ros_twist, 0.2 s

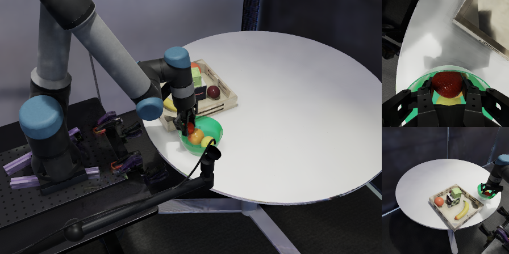R 443 -37 80, 7 -11 -99, 83 56 0, 41. Camera -17 -952 1096, 32 63 -70, 89 -46 -1

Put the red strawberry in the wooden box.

twist: {linear: {x: -0.003, y: 0.001, z: 0.005}, angular: {x: 0.00, y: 0.00, z: 0.00}}
gripper: {position: 0.001}
